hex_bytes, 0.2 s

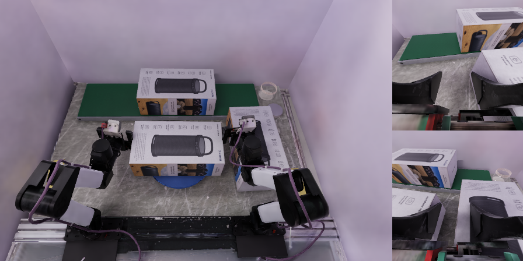R 191 817 559, -18 9 98, 98 2 18, 80. L -267 848 542, 12 14 98, 99 -2 -12, 81. Camera 956, 4 83 55, 100 -5 0

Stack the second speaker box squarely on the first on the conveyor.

8B67DB8577FA7858390169D38578557E7849819009
